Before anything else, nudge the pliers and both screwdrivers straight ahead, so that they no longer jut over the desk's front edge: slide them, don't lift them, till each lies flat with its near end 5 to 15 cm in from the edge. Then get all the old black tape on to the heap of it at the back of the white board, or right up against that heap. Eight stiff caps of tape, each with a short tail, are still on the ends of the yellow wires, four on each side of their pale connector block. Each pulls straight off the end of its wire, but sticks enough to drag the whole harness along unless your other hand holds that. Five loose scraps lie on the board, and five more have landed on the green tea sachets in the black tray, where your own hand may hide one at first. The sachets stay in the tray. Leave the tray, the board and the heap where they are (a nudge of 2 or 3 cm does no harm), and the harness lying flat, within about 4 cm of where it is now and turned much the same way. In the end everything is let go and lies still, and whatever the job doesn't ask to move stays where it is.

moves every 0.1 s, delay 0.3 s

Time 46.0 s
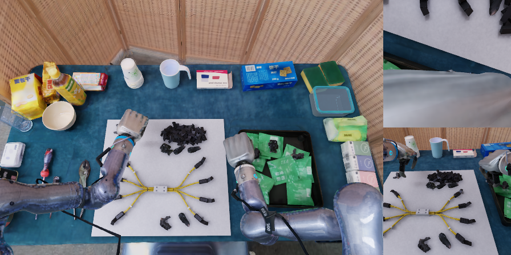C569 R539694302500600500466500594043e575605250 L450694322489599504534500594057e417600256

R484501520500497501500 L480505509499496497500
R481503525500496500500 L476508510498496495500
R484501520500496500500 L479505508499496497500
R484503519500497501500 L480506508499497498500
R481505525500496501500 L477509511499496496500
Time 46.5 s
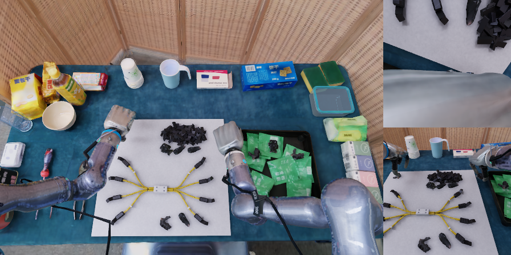C569 R531695312501600500461500592043e569604253 L440697327495600502527500596057e412601254

R483503519500497501500 L479507508499497498500
R484503519500497500500 L494504501
R480506525500497500500 L503502499
R484504519
R485509517499498501500
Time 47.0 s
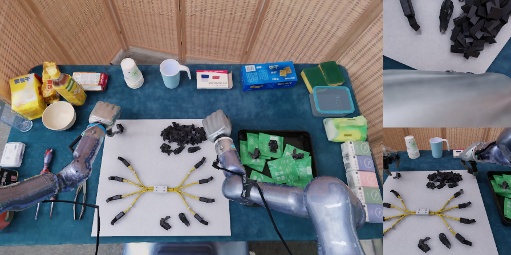C569 R523697323501600500455500589043e562606254 L429699332499600500520500598057e408603252

R483515521499497501500
R487510514
R495510505
R498513503
R498510501500500500518
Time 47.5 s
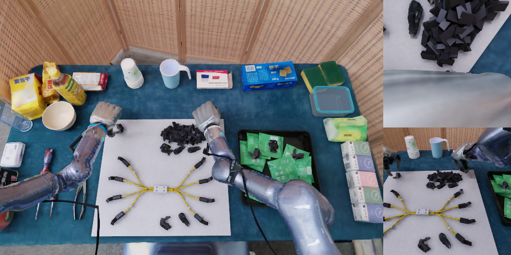C569 R516702332500600500451500587043e553612254 L430699332500600500521500598057e408604252

R498503500500500500518
R499498500500500501509
R499498500
R499490501500500501520
R499483501500500500520
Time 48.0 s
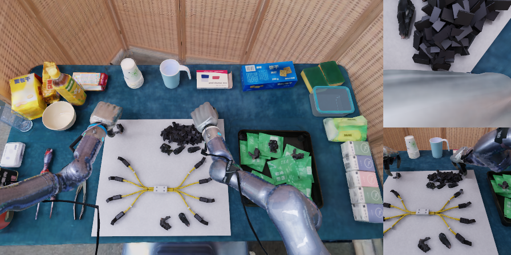C569 R514706334501600500450500587049e550616252 L430699332500600500521500598057e408604252

R500485502500501500511
R501490499
R501491496
R502491497
R502492497
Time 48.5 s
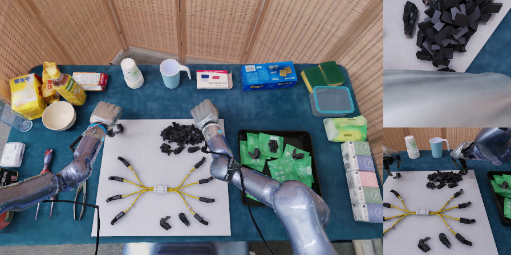C569 R514701334501600500450500587065e552612254 L430699332500600500521500598057e408604252

R502493497
R502494498
R502494498
R502495498
R501497499
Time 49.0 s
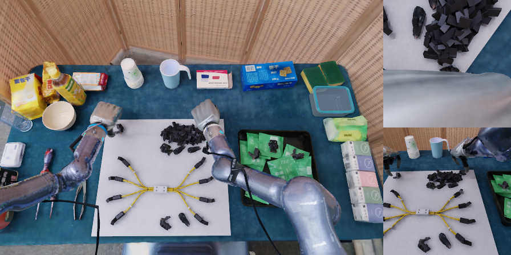C569 R515698332501600500450500587065e554608255 L430699332500600500521500598057e408604252

hold
hold
hold
R514497495 L500508500
R528495490500499500500 L500517500
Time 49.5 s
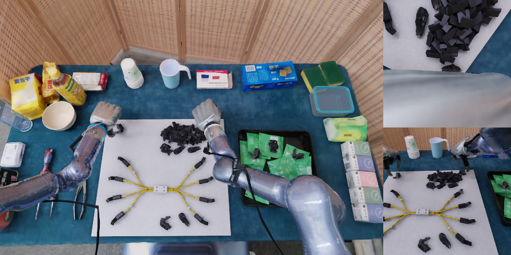C569 R515696331500600500450500587066e557606255 L430699332500600500521500598057e408604252

R537494490500498500500 L500518498
R535495489 L499513498
R522498492 L499506500
R521499491500499501496 L499504499500499500495
R527498490500498501500 L500503500500499500495
R523498493 L499502500500500500491
